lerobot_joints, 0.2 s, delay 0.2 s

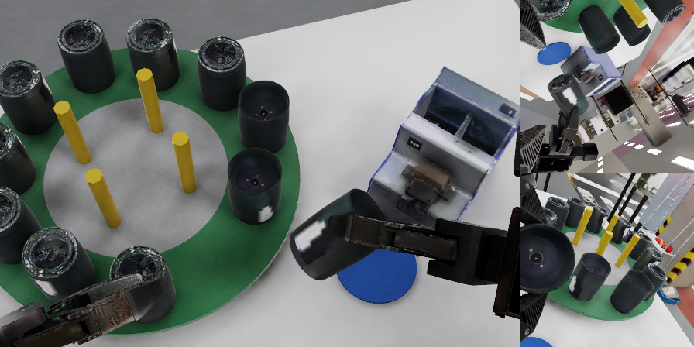R joints 9 -45 -4 -124 -105 46 -18, 416 -134 179, 57 67 -48, 17 -66 -73, 69. L joints 4 50 -7 -118 96 44 -15, 378 67 208, 36 -92 -18, -42 -33 84, 87. Camera 122 13 838, 49 -9 -87, -17 -98 0
{"right_j1.pos": 9.4, "right_j2.pos": -44.5, "right_j3.pos": -4.1, "right_j4.pos": -123.6, "right_j5.pos": -105.3, "right_j6.pos": 46.1, "right_j7.pos": -18.2, "right_grip.pos": 73, "left_j1.pos": 4.0, "left_j2.pos": 50.1, "left_j3.pos": -7.4, "left_j4.pos": -118.0, "left_j5.pos": 96.5, "left_j6.pos": 43.5, "left_j7.pos": -14.8, "left_grip.pos": 92}

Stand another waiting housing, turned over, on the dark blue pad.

{"right_j1.pos": 6.9, "right_j2.pos": -48.4, "right_j3.pos": -1.2, "right_j4.pos": -122.9, "right_j5.pos": -95.0, "right_j6.pos": 48.5, "right_j7.pos": -17.5, "right_grip.pos": 49, "left_j1.pos": -4.9, "left_j2.pos": 53.8, "left_j3.pos": -11.5, "left_j4.pos": -116.2, "left_j5.pos": 85.7, "left_j6.pos": 47.8, "left_j7.pos": -21.4, "left_grip.pos": 92}
